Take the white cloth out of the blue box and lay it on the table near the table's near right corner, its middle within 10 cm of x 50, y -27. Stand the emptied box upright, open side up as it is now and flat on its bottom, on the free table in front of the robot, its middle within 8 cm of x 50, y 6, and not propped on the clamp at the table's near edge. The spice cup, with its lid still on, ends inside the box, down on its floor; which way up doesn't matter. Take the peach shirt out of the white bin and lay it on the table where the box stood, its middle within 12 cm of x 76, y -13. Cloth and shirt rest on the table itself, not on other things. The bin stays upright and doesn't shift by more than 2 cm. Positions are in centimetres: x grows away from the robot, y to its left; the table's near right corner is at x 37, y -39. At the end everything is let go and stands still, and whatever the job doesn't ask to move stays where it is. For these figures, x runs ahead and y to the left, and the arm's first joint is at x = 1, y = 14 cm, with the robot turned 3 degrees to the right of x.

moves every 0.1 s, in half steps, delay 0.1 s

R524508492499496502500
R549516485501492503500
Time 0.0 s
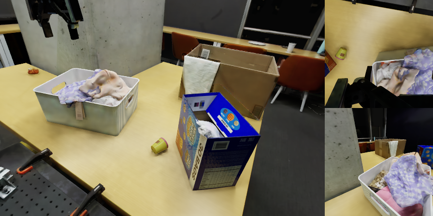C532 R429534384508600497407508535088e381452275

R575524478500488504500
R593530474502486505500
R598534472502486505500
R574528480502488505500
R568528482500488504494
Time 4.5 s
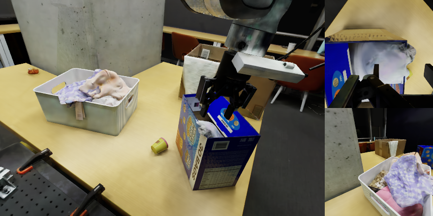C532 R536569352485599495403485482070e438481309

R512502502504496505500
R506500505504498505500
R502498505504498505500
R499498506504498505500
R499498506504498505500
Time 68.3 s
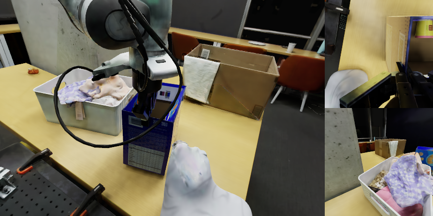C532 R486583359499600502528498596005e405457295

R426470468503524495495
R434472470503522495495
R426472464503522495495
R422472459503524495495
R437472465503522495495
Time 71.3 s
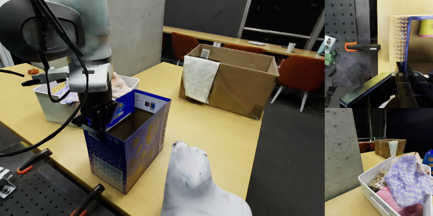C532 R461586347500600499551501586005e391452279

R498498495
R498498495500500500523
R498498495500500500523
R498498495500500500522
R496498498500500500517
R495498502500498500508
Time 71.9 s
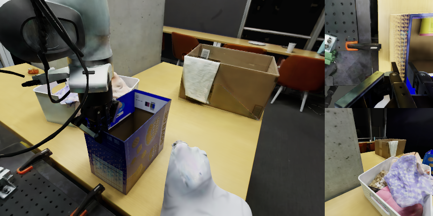C532 R462586346500600499551501586028e391452278

R495498502
R495498502
R494498503
R494498503
R494498503
R496498503
hold
R498468499
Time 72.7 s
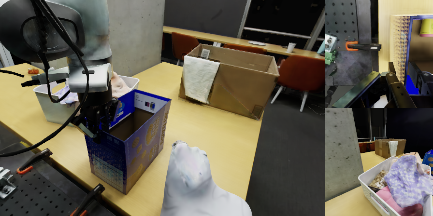C532 R461586346500600498551501586028e391452277

R498438499
R499396511
R499366524
R497384539503484499500
R495414549503468499500
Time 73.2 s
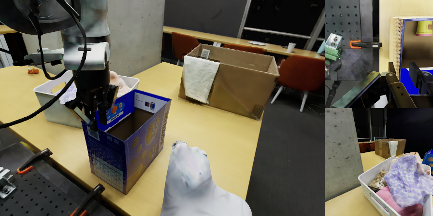C532 R460571348499600499549501587028e387452272

R491454561501454498500
R491480570500448500500
R490494579497444501500
R494498585496442503500
R496502588496442503500
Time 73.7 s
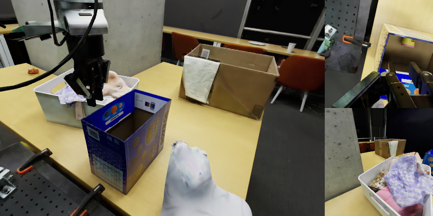C532 R456563359501600500521499598028e386452271

R497502591498442504500
R495504595498444504500
R494502597498444504500
R492502597497444505500
R492502597499444506500
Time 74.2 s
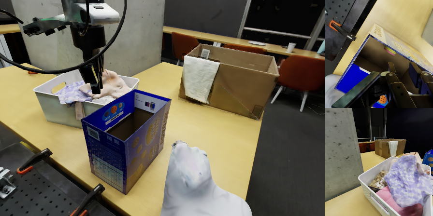C532 R454562371503600500490501599028e389452278

R491504599499444506500
R493504600499442506500
R491506599499442506500
R491506599499442506500
R490506601499444506500
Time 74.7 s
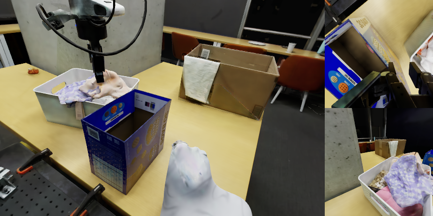C532 R451561386502600500456501590028e392453288

R490506601497444505500
R490506601498444504500
R489508603500442504500
R489510603499442506500
R488510600499442506500
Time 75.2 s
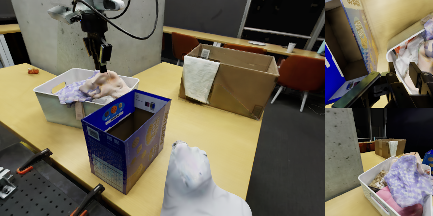C532 R447559400503600500428502569028e395456298

R490510601499442506500
R487510602499442506500
R486512603499444506500
R488512600499446506500
R491514581499458506500
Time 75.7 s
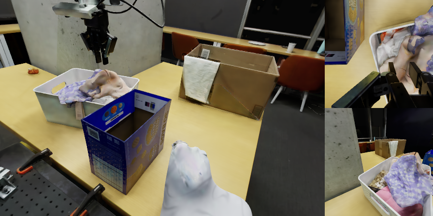C532 R444557416503600500407503538028e398460308

R494516571499464506500
R496516563499468506500
R495516561499470506500
R495516556499472506500
R497516548500478504500
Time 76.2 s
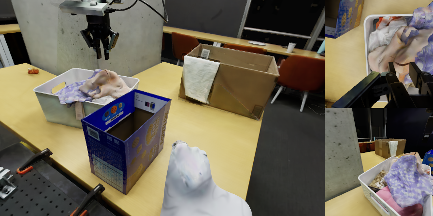C532 R443557424502600499402502520028e399463315

R497518544500480504500
R497518539500482504500
R498518538500482504500
R497518539500482504500
R499518536500484504500
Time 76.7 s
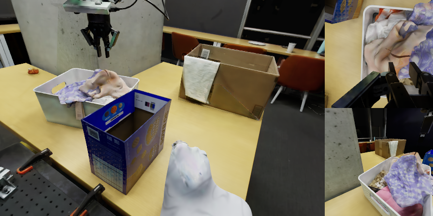C532 R442556428502600500401502511028e400465318

R500520530500488504500
R501520523500492504500
R500520521500494504500
R501520519500494504500
R501520519500494504500
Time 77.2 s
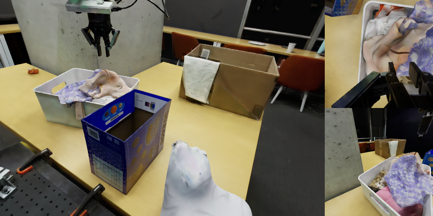C532 R442556430502600500400502507028e401467320

R501518516
R501514512
R501506507
hold
R498496499
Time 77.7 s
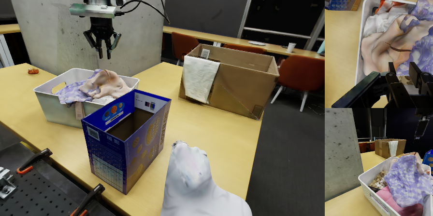C532 R442559432500600500400500505028e402468322

R497496496
R497498496
R497498496
R498498495
R498498495
R498498495
R498498495
R498498495
R498498495
R498500495
R498500495
R497502496
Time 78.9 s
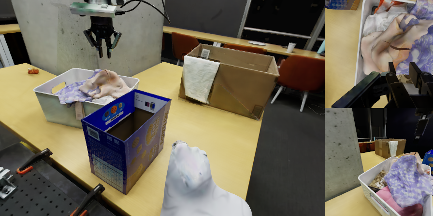C532 R442558432500600500400500505028e402468322

R499502497
hold
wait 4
R504522505
R506546505501498498500
R508562506
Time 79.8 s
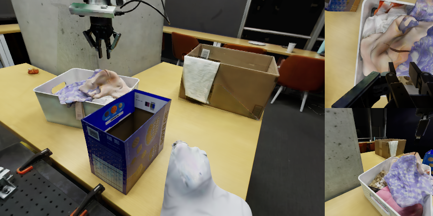C532 R442560431500600499400500505028e402468322

R511570510
R512556511
R511548513
R511542513
R511538513
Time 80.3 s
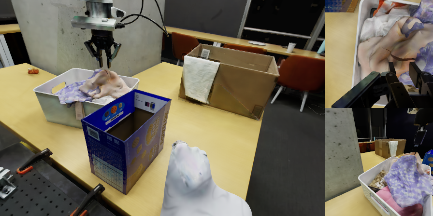C532 R442569431499600499400500505028e402469323

R511530513
R511528513
R510528515
R510530515
R510532515
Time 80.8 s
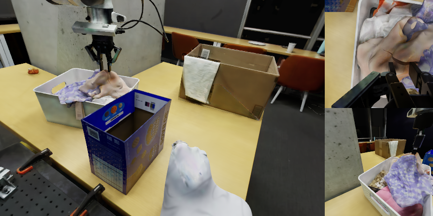C532 R442572431499600499400500505028e403470324

R510536515
R510536515
R510536515501498498472
R510534515501498498472
R510534515501498498476
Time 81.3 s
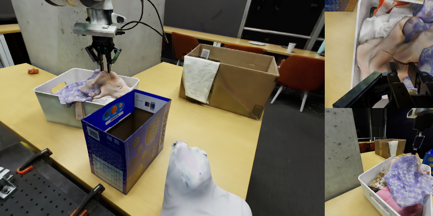C532 R442573431500600500400500505016e403470324

R510534512501498498484
R510534512501498498484
R510534512501498498484
R510534512
R510534512
R510534512
R510534512
R510534512
R510534512
R510534512
R510534512
R510534512
R510534512
R510534512
R510534512
R509504509
R509476509
R507428508
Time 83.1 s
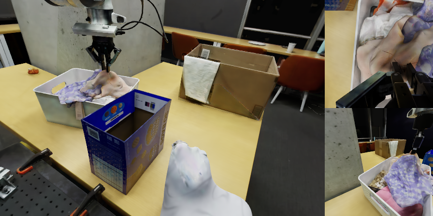C532 R442572431500600500400500505015e403470323

R506386505
R503350504498498499487
R504334502498498499488
R512332504498498499488
R520338508
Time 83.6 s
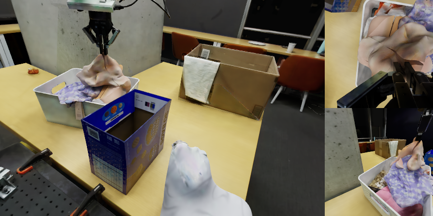C532 R442548431500600500400500505012e401467319

R549378514504498497490
R572416522507496495490
R592448523508496493490
R575474521505496496490
R580492524505498494490
